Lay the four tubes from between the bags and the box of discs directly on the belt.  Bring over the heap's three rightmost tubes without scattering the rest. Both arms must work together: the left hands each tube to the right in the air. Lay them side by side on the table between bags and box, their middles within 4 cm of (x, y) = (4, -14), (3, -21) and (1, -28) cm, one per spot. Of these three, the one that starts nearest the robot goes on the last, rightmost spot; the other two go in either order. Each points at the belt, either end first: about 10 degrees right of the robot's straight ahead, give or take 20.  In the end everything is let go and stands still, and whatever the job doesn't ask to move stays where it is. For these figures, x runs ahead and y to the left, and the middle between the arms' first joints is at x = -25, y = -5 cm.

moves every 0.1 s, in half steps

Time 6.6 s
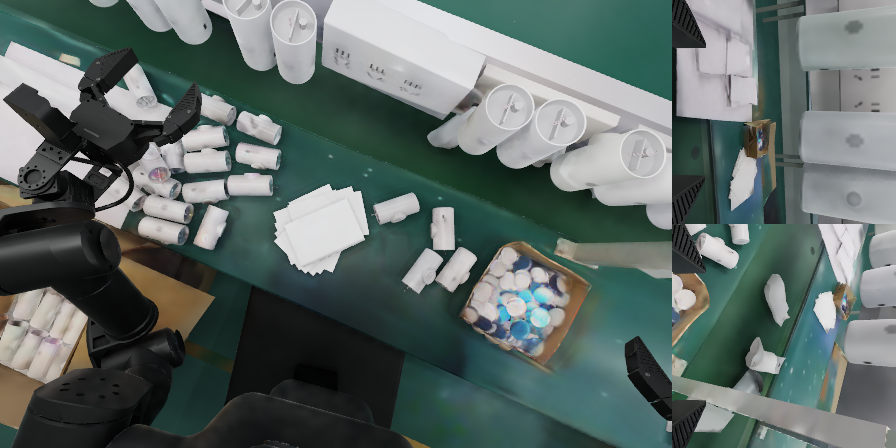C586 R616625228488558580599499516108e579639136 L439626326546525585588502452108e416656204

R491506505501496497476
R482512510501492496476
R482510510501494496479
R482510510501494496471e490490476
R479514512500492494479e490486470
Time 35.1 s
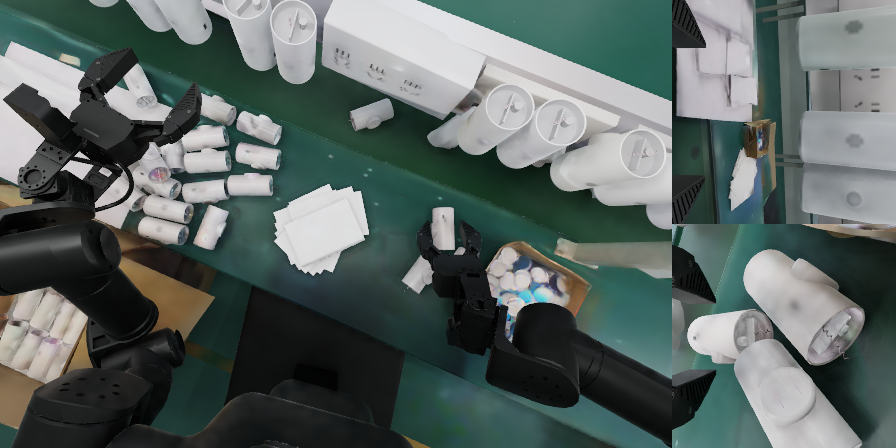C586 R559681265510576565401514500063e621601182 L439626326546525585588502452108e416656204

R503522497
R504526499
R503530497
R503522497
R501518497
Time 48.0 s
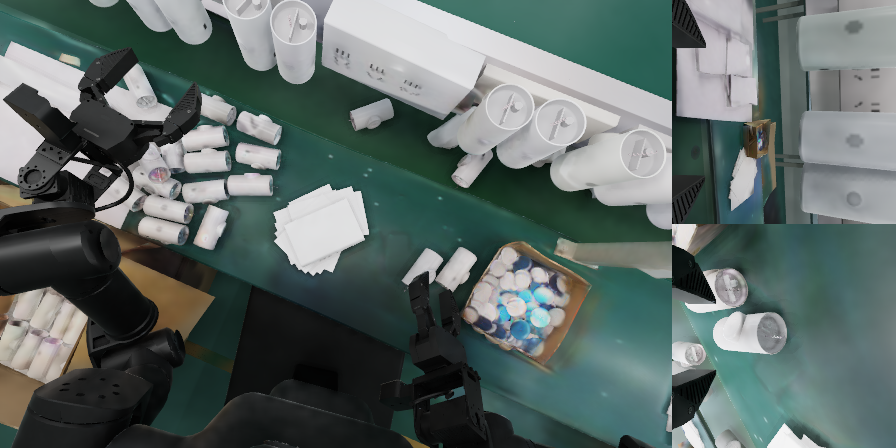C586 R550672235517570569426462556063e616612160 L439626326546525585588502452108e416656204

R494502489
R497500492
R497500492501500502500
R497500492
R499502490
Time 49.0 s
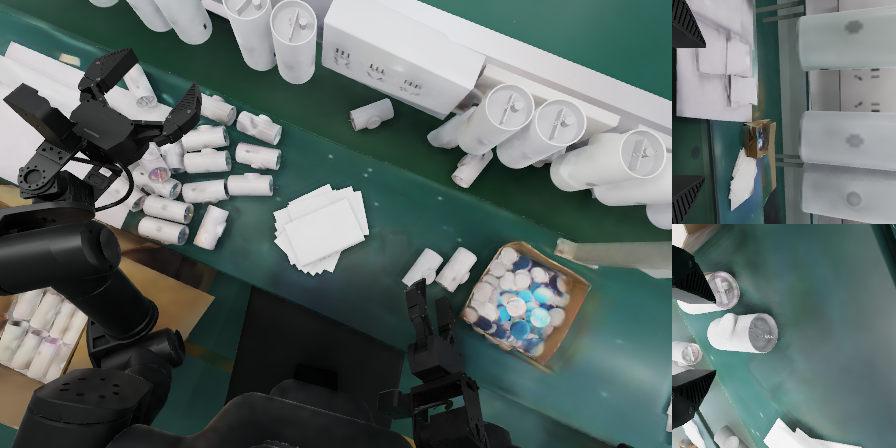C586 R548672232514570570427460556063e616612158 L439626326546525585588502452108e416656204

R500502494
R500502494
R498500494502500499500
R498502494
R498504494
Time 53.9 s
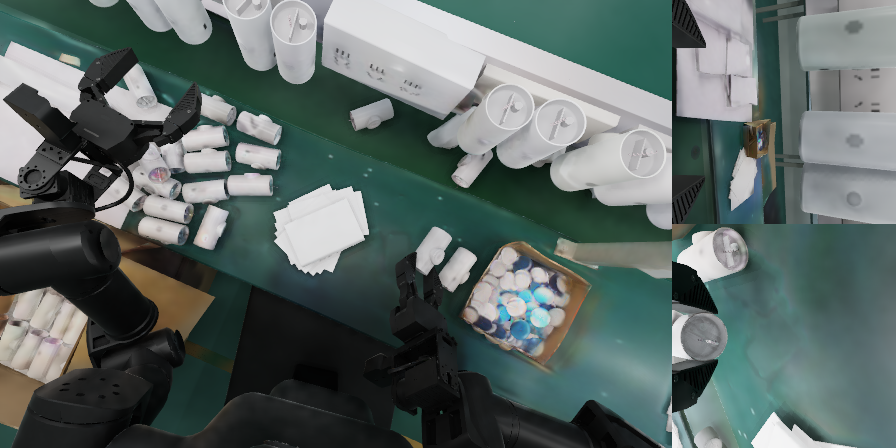C586 R544673246521574563422474557044e608627165 L439626326546525585588502452108e416656204

R498496537501496496490
R498498537501496497490e492512513
R499500534501496497490e491510510
R501500527
R499500528499496498490
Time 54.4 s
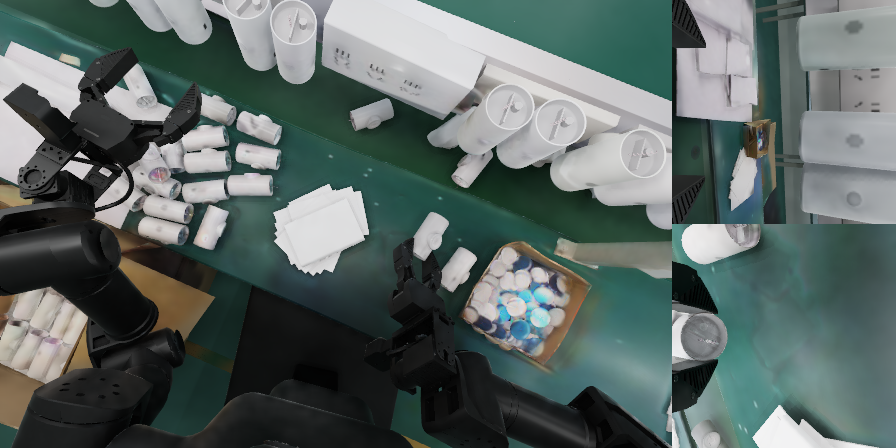C586 R543674253520575563419476554044e606630169 L439626326546525585588502452108e416656204

R496500533499494498490
R498498537501496497490
R499500534501496496490
R499500534
R499498534501496497490
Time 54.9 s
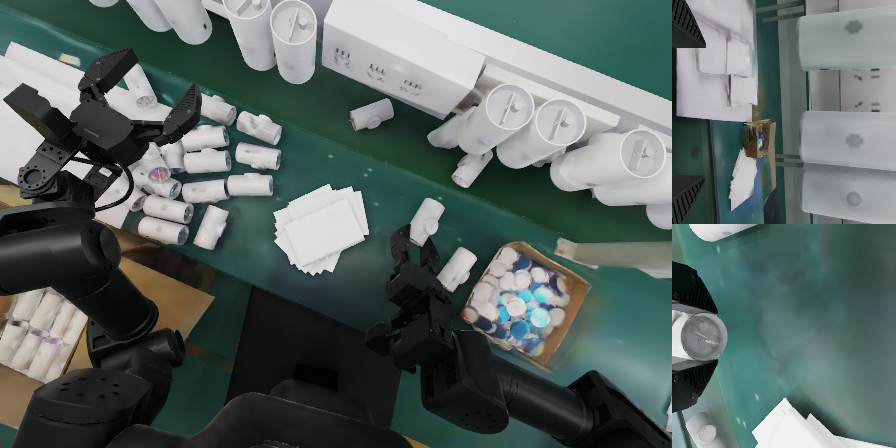C586 R542675260519575563416479551044e605631174 L439626326546525585588502452108e416656204

R497498535501494497490
R498498537501496496490e489510518
R500498525e489510510
R500498523500498500490
R498502526499496498490
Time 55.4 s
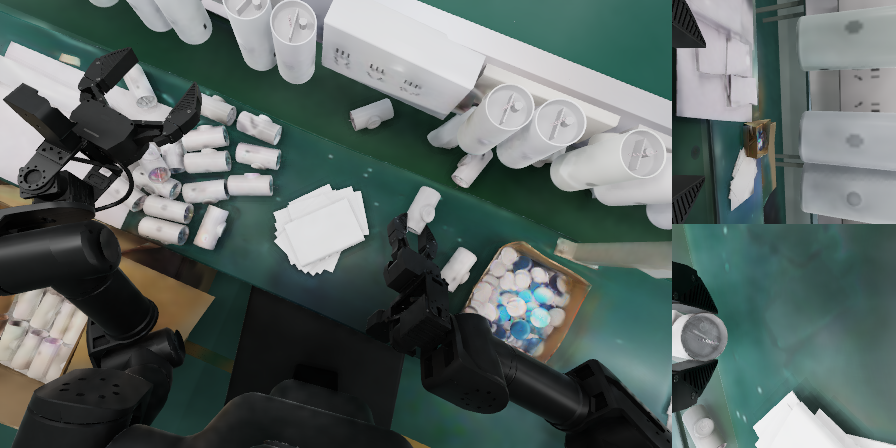C586 R541675266519575563414481548044e603632179 L439626326546525585588502452108e416656204

R499498534
R497500535499496498490
R497500535
R500498536501496497490
R496500533
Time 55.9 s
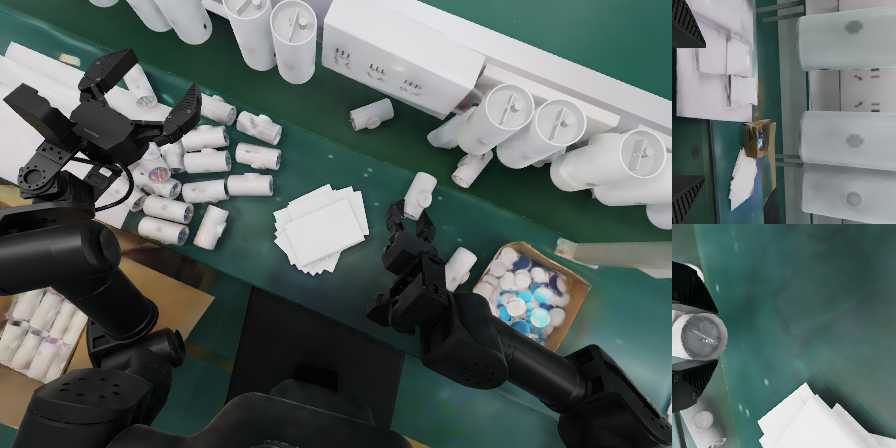C586 R540676273518575563412483545044e601633184 L439626326546525585588502452108e416656204

R499498534501498497490
R498498524
R498498524499498498490
R497500528
R499498534
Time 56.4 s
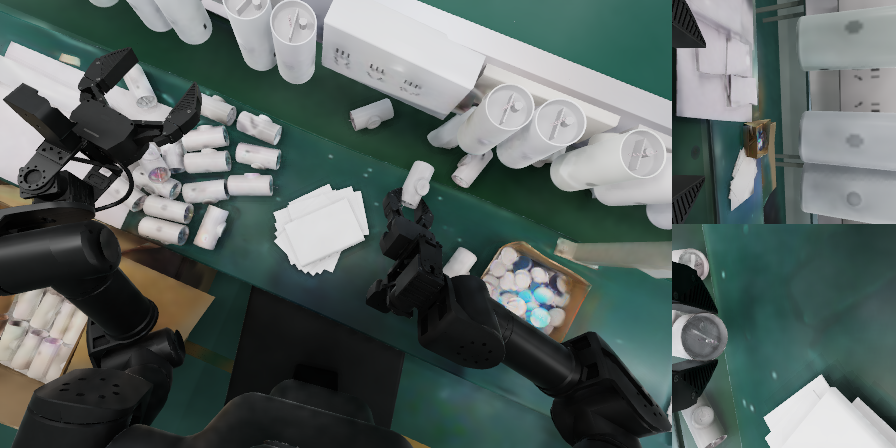C586 R539677280518576563411485544044e599634189 L439626326546525585588502452108e416656204

R497500535502498499490
R496500533
R498500532
R496500533499498498490
R497500535
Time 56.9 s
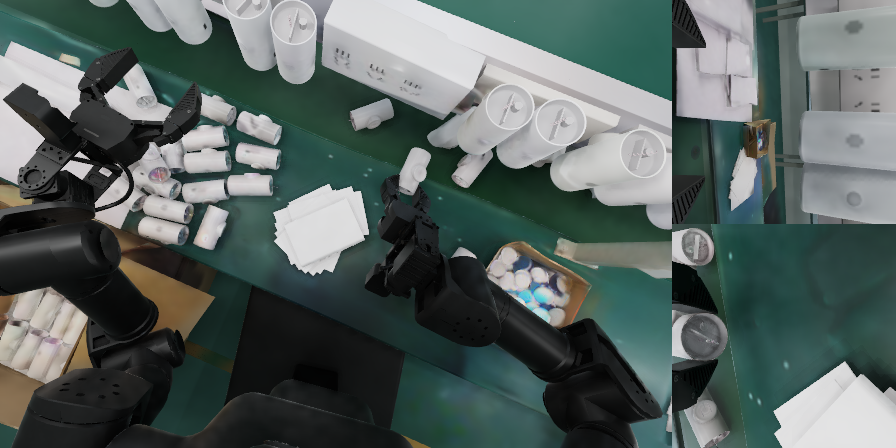C586 R538678287517576563410485542044e597634194 L439626326546525585588502452108e416656204

R498496526
R500500523
R498504526
R498504532
R496504533
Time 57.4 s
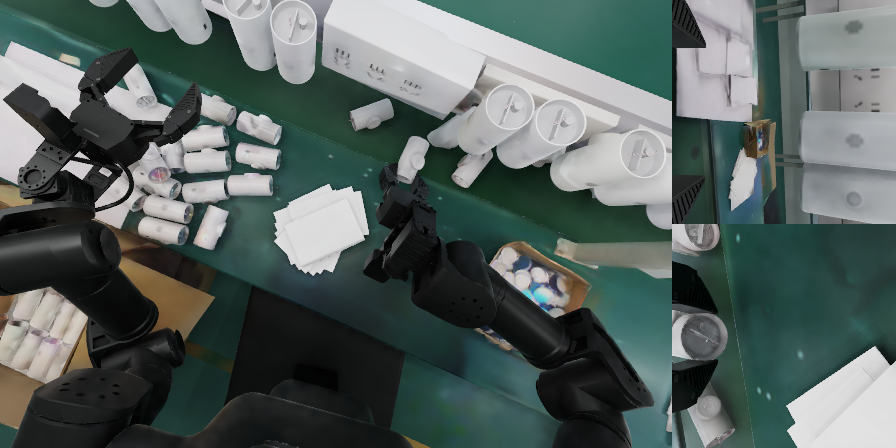C586 R537679293517576563410486542044e594634198 L439626326546525585588502452108e416656204

R496504533
R496504531
R498504530
R499502522
R498506520
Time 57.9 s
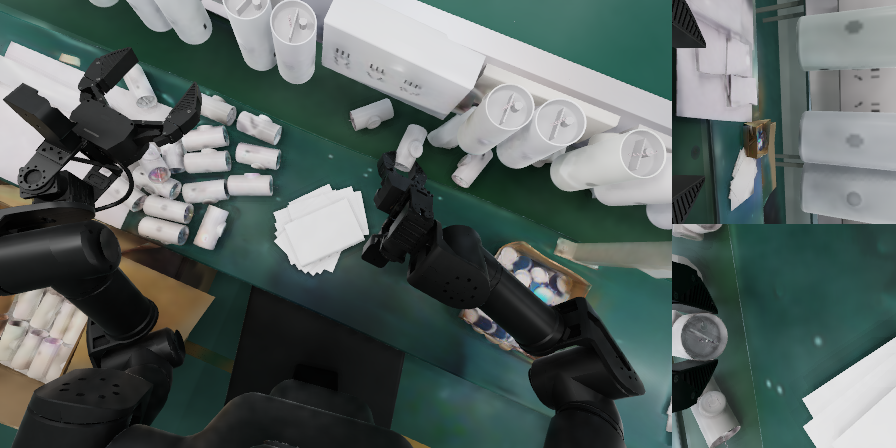C586 R537680300517576563410485542044e592634202 L439626326546525585588502452108e416656204

R498510520
R498512520
R500510519
R500508517
R501506516
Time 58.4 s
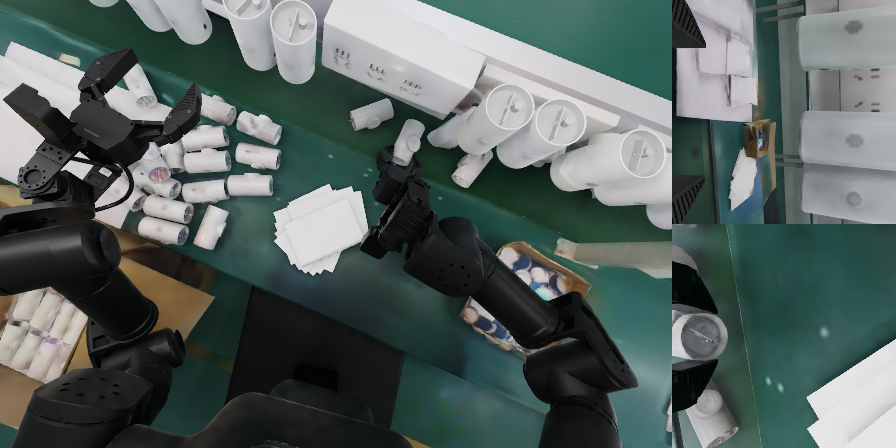C586 R536683304517576563410485542044e590635205 L439626326546525585588502452108e416656204

R499506515
R498506513
R499504509
R501504508
R501506508
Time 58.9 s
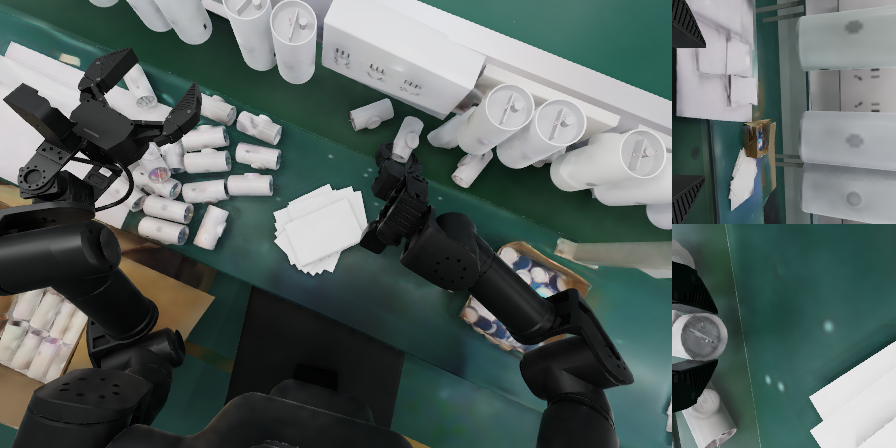C586 R536685306517576563410485542044e588635206 L439626326546525585588502452108e416656204

R500506506
R500504506
R502504506
R502504506
R501504504
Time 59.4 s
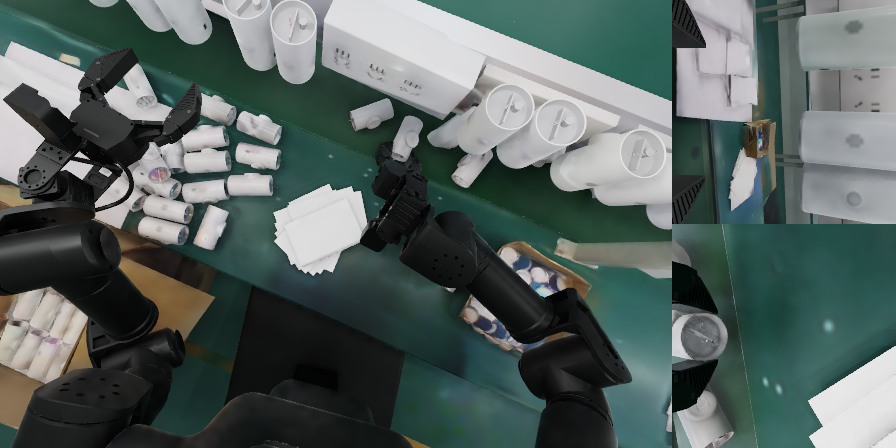C586 R537687307517576563410485542044e588635206 L439626326546525585588502452108e416656204

R499504504
R499504504
R499502504
R501502504
R499502504
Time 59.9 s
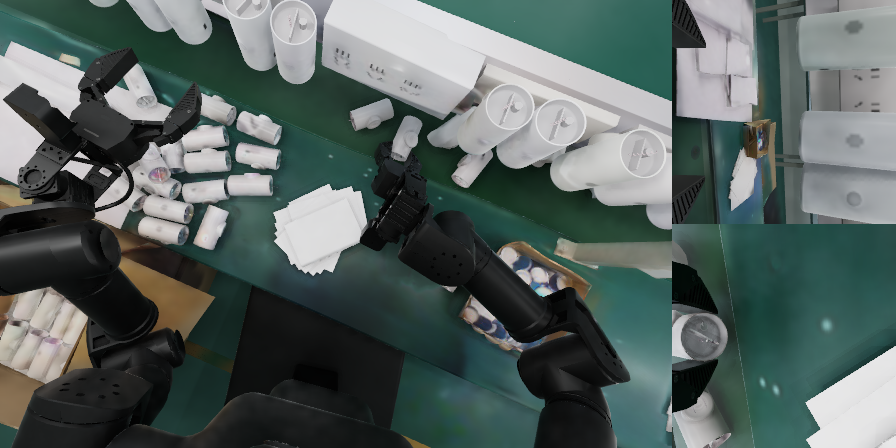C586 R536688307517576563410486542044e588635206 L439626326546525585588502452108e416656204

R502504506
R500504506
R501502504
R499502504
R501502504
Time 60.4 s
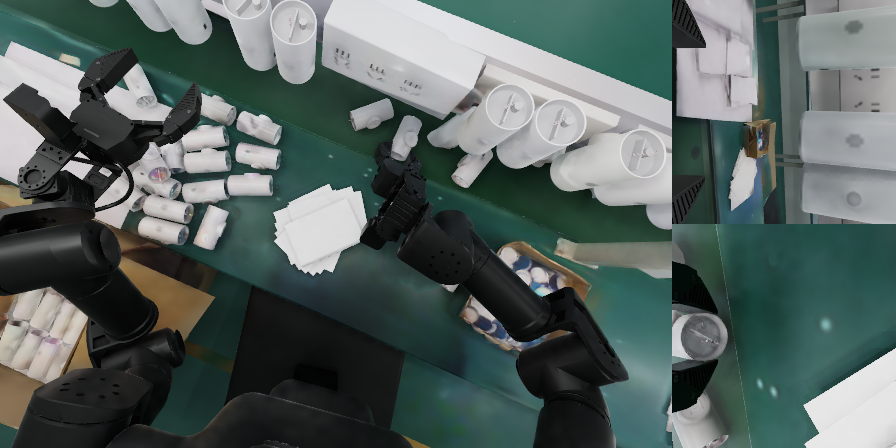C586 R536689308517576563410486542044e587635206 L439626326546525585588502452108e416656204

R501500504502500499520
R501500504502500499520
R501500502500500500519
R500502500500500500509
hold
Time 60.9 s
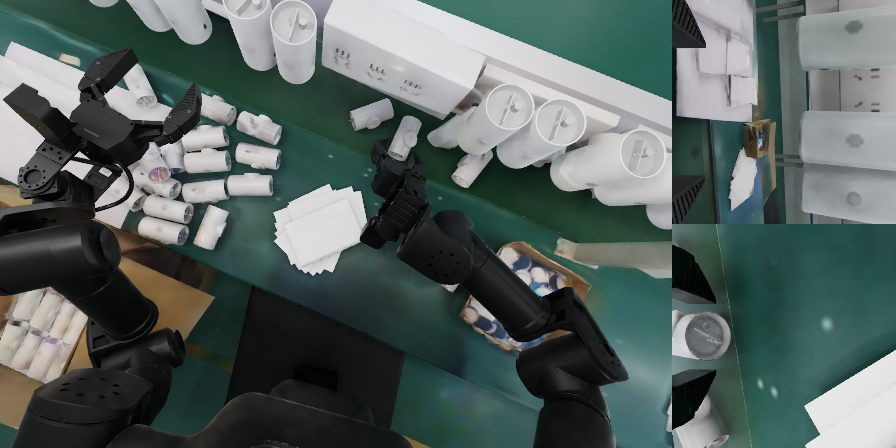C586 R537689308517575563410485542063e587635206 L439626326546525585588502452108e416656204

hold
hold
R501490496
R499478492
R497452480
R497432472
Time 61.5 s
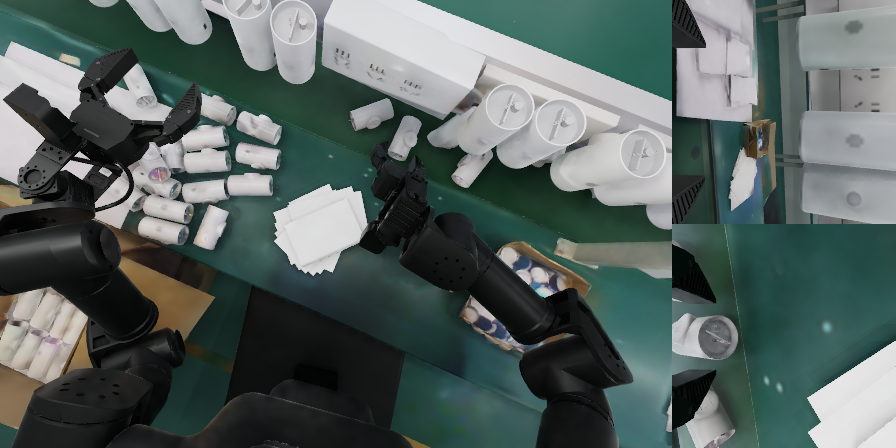C586 R536683305518576563410486542063e589635205 L439626326546525585588502452108e416656204

R502428457
R513434445
R515464452
R514488466
R515498470
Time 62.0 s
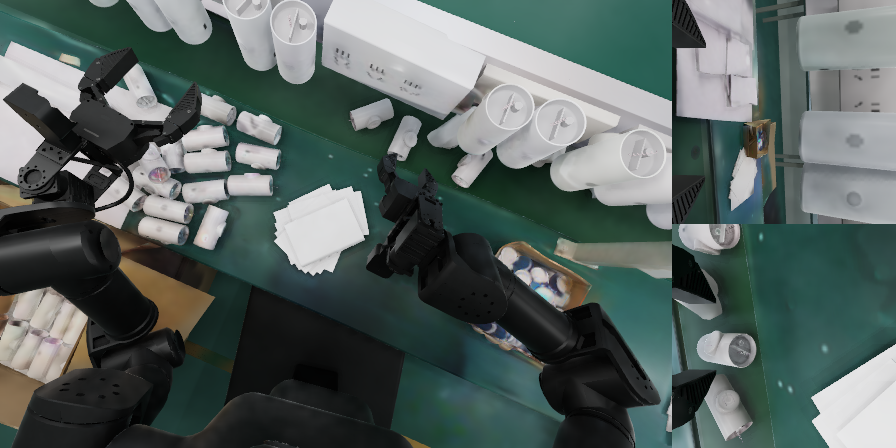C586 R539673295517575564410485542063e595633200 L439626326546525585588502452108e416656204

R516498471
R514498472
R513498470
R513498470
R513498476
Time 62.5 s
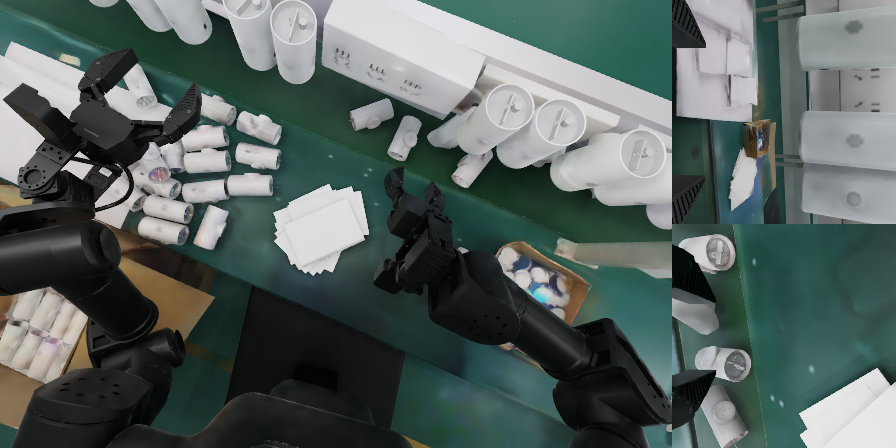C586 R542672288517575564410485542063e600631195 L439626326546525585588502452108e416656204

R513500476
R514500474498500501500
R514500472
R514498474498502501500
R514500472
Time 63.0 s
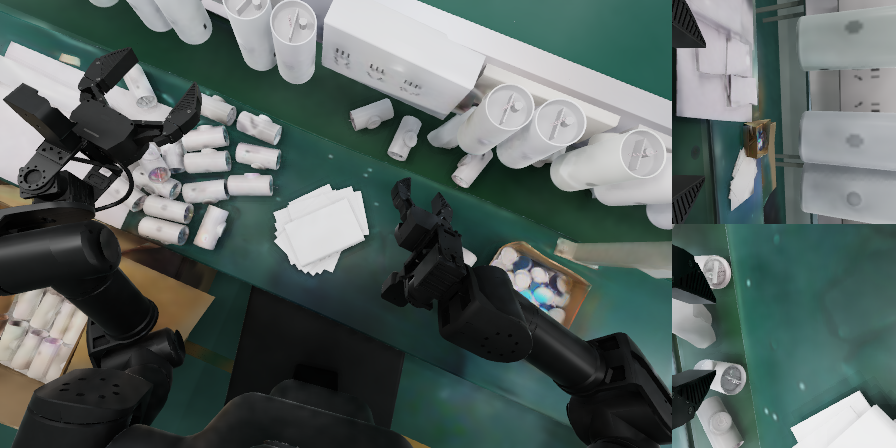C586 R545672282517576563411485542063e604629190 L439626326546525585588502452108e416656204

R516502471497502499500
R516502471e522480484
R514500472498502501500e522478484
R510498480
R508498480496500501500
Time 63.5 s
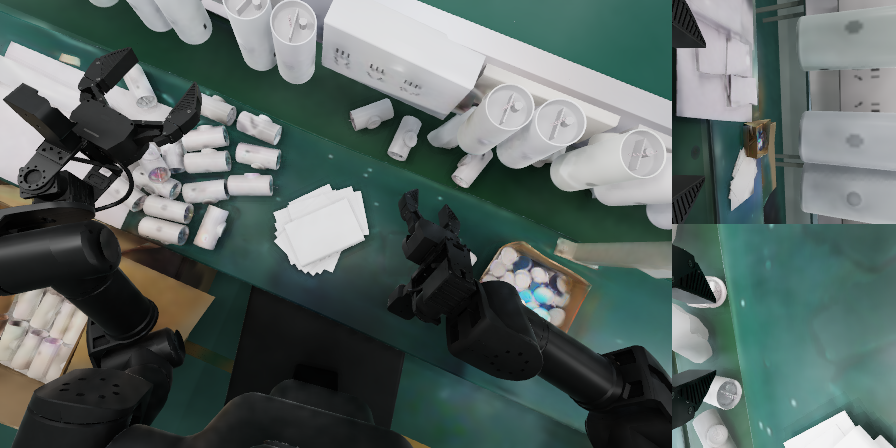C586 R548672276518577561411486544063e608626186 L439626326546525585588502452108e416656204

R511502475494502500500
R516500473496504499500
R514500472496504499500
R515500470494504500500
R514500472494502502500
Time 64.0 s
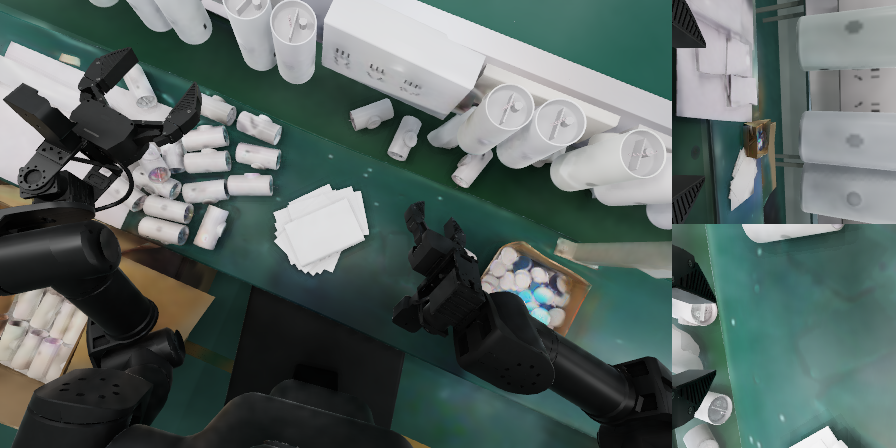C586 R552672269520580556413488547063e610623183 L439626326546525585588502452108e416656204

R516500473494502500500
R516500471494504500500
R508498480
R508500480496502501500
R512500475494504500500
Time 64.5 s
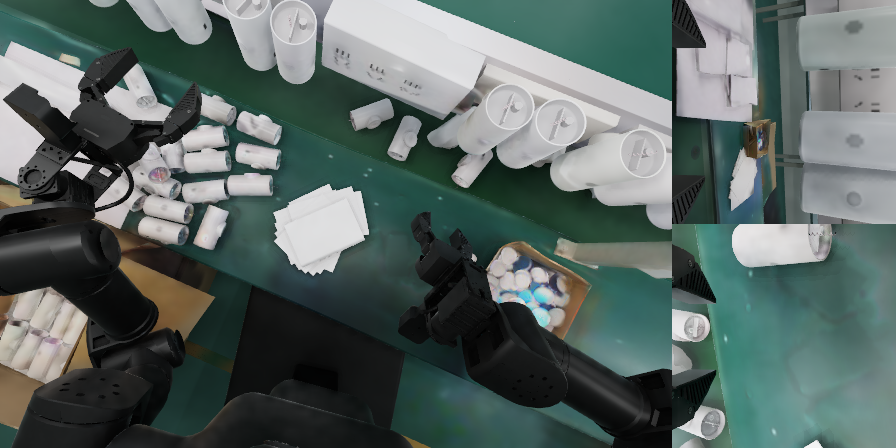C586 R555672264521583552414490550063e613620180 L439626326546525585588502452108e416656204

R516498471494504500500
R514500472494504500500e516476492
R514500474494504500500
R514498474494504500500
R514498472494504500500
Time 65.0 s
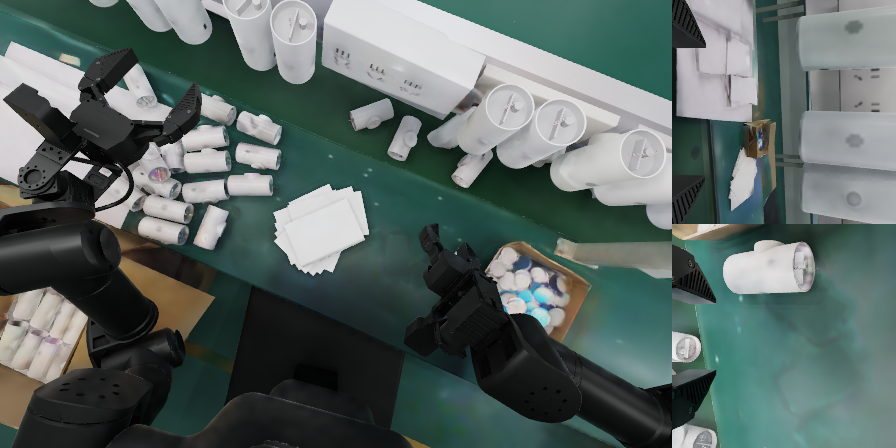C586 R558672257522586546416492554063e616615178 L439626326546525585588502452108e416656204

R514500472494504500500
R510500480
R511498482496502499500
R509500478494502500500
R512498479496504499500
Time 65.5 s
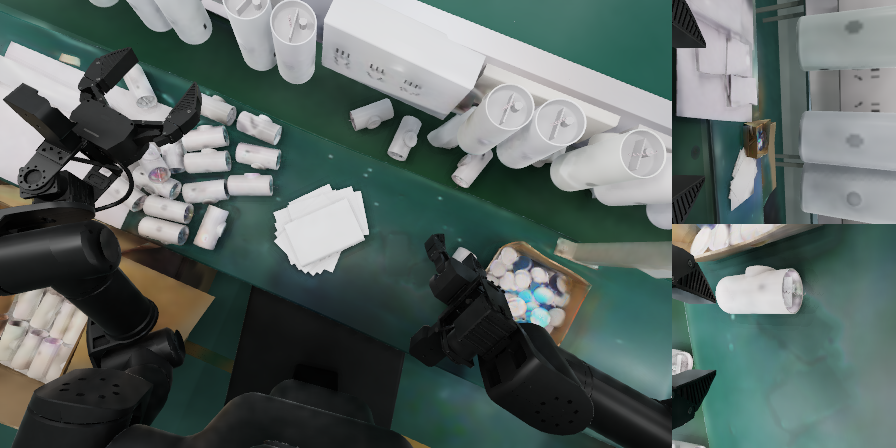C586 R561672252523588542418495556063e618611175 L439626326546525585588502452108e416656204

R512500479496504501500
R510500480496502501500e511476494
R509500482496502499500
R506498485
R506498487498502501500
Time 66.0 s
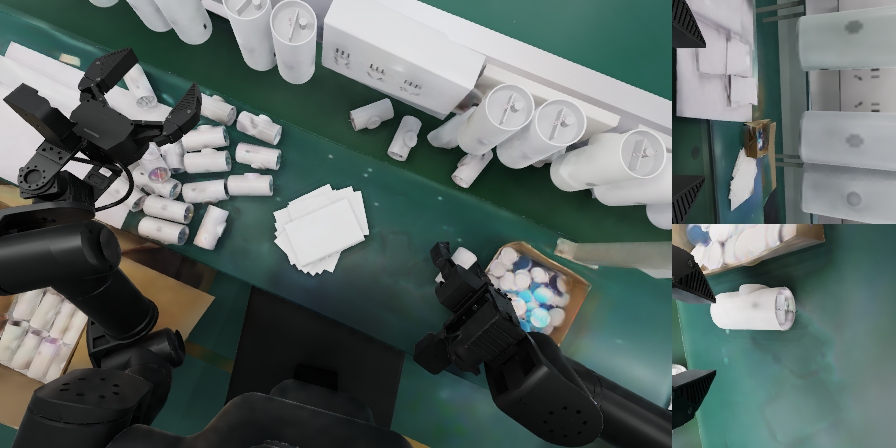C586 R563672248524589539419496559063e620607174 L439626326546525585588502452108e416656204

R506500487496502501500
R506500487
R505498490497500499500
R502498489
R503498490498502501500
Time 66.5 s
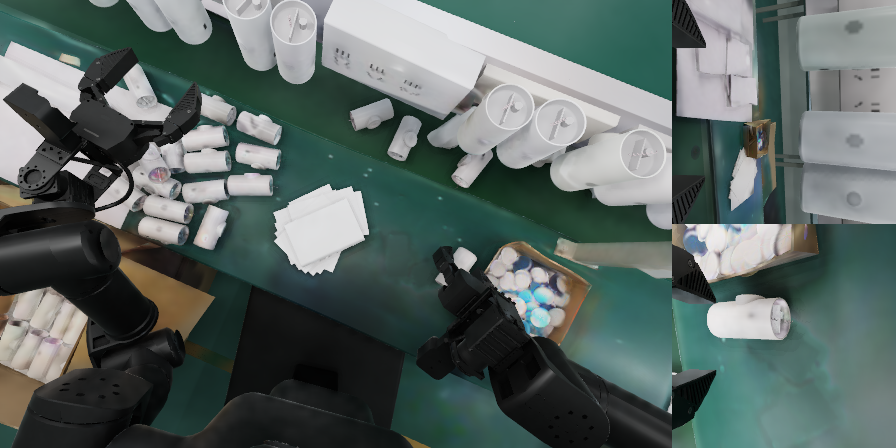C586 R564672245524590536420497560063e621605173 L439626326546525585588502452108e416656204

R502500493
R502500495
R502500493
R502500493497500499500
R502500493
